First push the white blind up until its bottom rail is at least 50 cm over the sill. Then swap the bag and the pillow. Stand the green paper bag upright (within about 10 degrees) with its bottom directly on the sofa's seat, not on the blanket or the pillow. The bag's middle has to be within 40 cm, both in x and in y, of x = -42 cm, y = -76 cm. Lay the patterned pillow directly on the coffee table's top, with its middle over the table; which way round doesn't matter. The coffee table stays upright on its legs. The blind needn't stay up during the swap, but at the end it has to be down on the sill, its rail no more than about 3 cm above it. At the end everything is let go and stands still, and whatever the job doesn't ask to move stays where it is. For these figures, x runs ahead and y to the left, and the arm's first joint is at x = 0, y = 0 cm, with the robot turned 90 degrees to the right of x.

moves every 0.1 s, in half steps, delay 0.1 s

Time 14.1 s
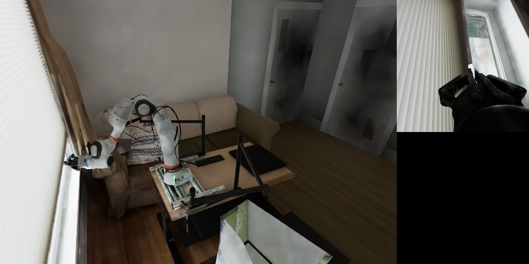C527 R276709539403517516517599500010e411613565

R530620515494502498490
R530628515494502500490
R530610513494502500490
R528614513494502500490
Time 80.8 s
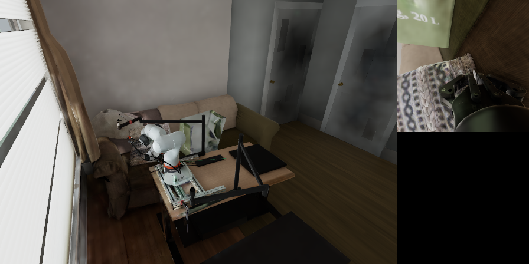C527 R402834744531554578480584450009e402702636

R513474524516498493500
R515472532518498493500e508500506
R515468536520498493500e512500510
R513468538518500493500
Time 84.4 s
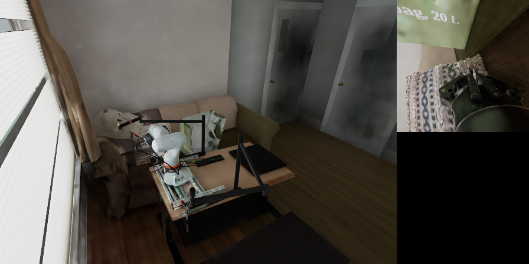C527 R413827759529534590491594467009e411706641

R482484487510498500500
R483488475508500500500
R483490469
R491492464e488470502
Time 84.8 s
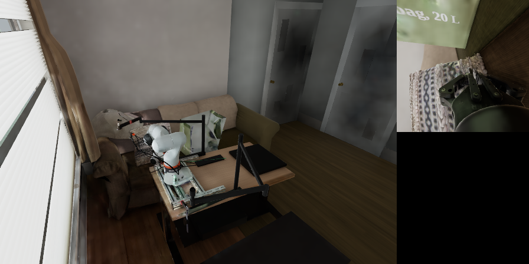C527 R411827757527531591492595470009e410706641

R499492464e492468506
R507492468
R513492472
R513490476
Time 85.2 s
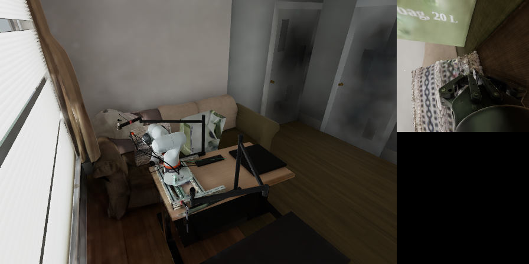C527 R409828752526530592492596471009e408705640

R511490476
R509490476
R505488480
R506488486
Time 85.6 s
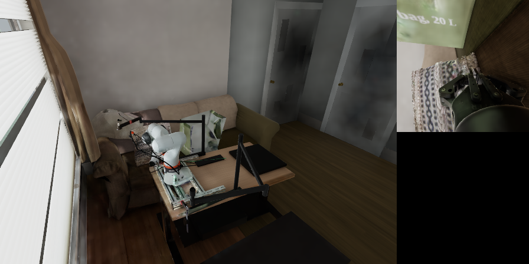C527 R410829750526530592492595471009e408704640

R504486490
R504486492
R504486494
R504486494
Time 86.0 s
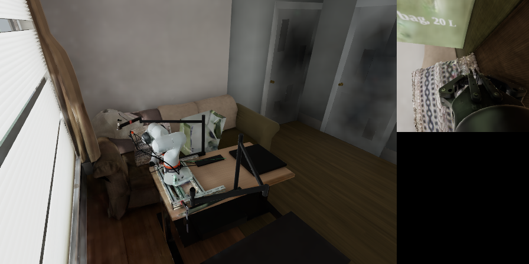C527 R410828750527530592492595471009e407703640

R504490494
R504494496
R506496498
R506500500
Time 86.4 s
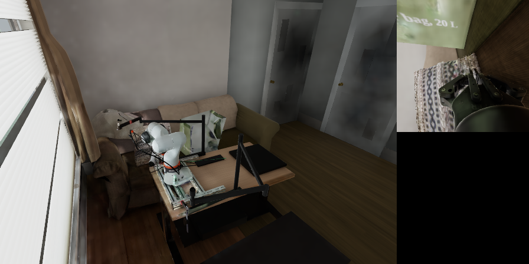C527 R410827749528529592492596472009e407702640

R506502502
R504502502
hold
hold
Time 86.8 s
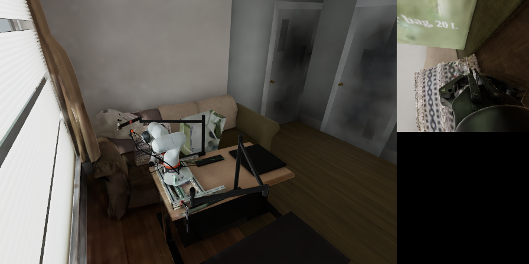C527 R411827748528529591492596472009e407701640

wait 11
Re477510483
Re457522463
Re438534444
R490504500e432548430
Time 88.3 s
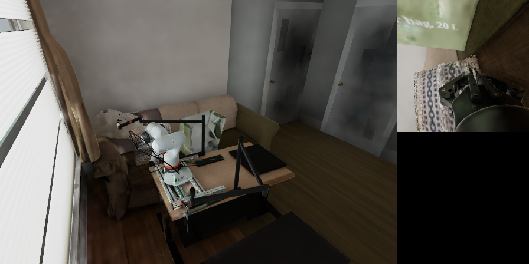C527 R412826749529530591492595471009e405702638

R484508499e436562424
R488510500e452564430
R496510504
R504506508
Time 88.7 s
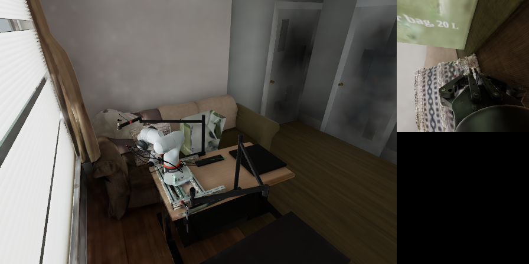C527 R410826748528529591493596472009e396708629

R508500510
R510494512
R504488508
R500490504
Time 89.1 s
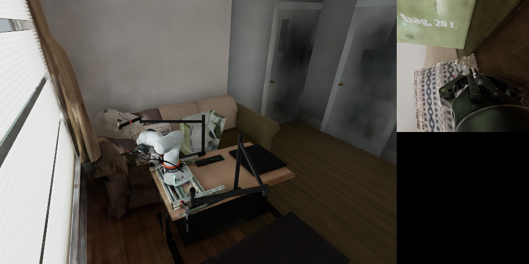C527 R411828749527528592492596473009e395712626

R500494498
R500496494
R502496494
R502496496
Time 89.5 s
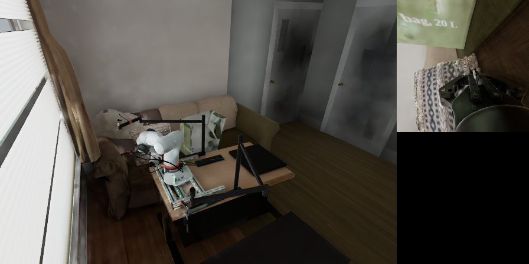C527 R411827749527529592491596473009e395712626

R502496494
R504498494
R504498494
R504500494
R504498496
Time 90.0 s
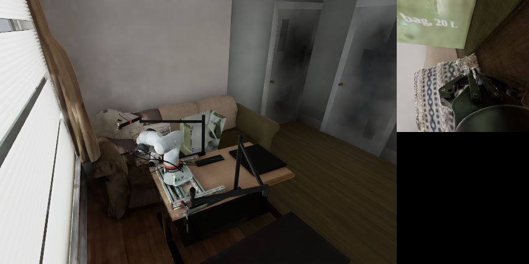C527 R410827749528529592491596472009e395711626

R504498498
hold
hold
hold
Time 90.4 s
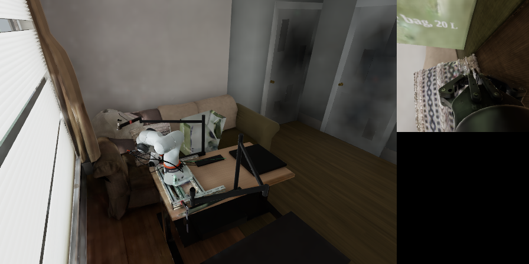C527 R411827749528530591492596472009e394711626

R485492476498498500540
R472484451494496502540
R464478435492496502540
R448474424492494502540e451424476
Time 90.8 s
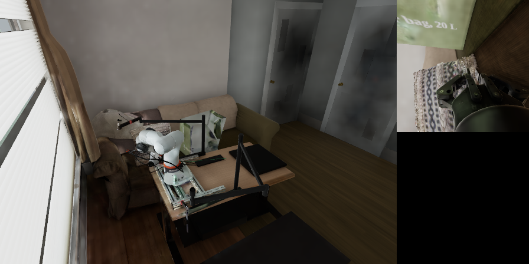C527 R409827745528532591492595469031e392707625

R441474420492492504540e455420475
R448474430494494504540
R448472436496494504538
R444474440498494504529
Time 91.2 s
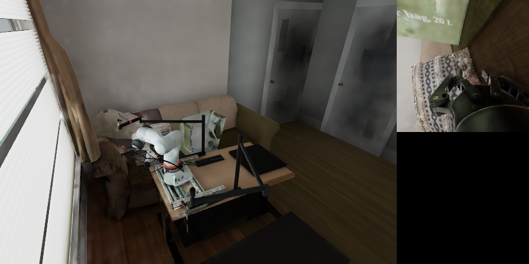C527 R399826733525538589491592463070e386699621

R446480444498494502519e475454477
R442484444500492502509e477460477
R440484448500490500500
R447484456500488500500
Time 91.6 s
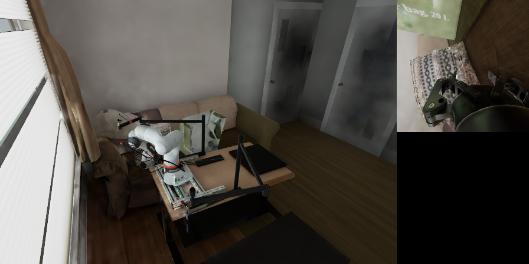C527 R390825725522542588490591460089e383694618

R443484458502486500500
R439484458502482498500
R443486462504482498500
R439488460504482498500
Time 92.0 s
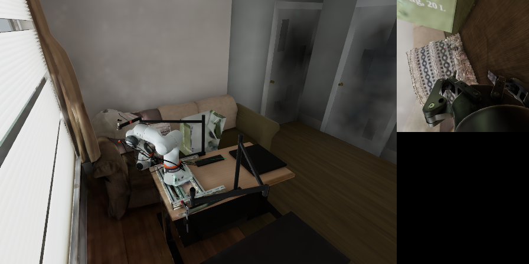C527 R379825716516545588493590456089e380690615

R437488460504480500500
R441488464506482500500
R437490468506478500500
R431492470506476502500e487496474
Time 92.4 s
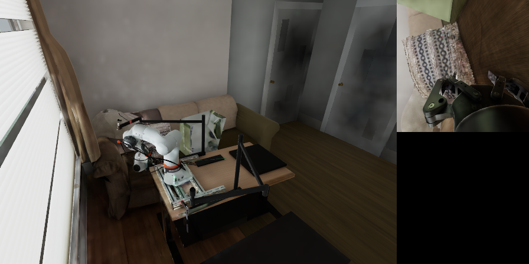C527 R368826709508546588497589454089e377689610

R435492476506476502500e489498478
R431494482506472504500
R432496488506470504500
R434500494506468504500
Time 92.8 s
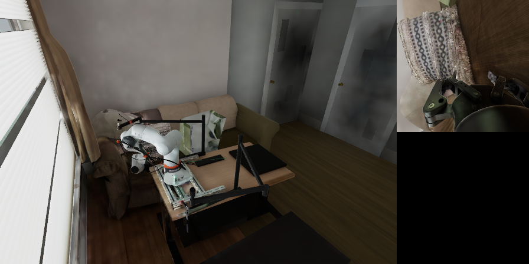C527 R355826702495547588505588453089e376688606

R452500502506476504500
R458502505506480506500
R462504509506482506500
R462506509506482506500
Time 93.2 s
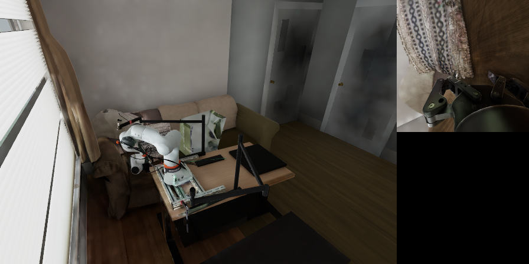C527 R348825700486547587510588454089e375688604

R466508511506484506500
R470510511506486506500
R474512511506486504500e502526502
R474514511506486504500e504526504
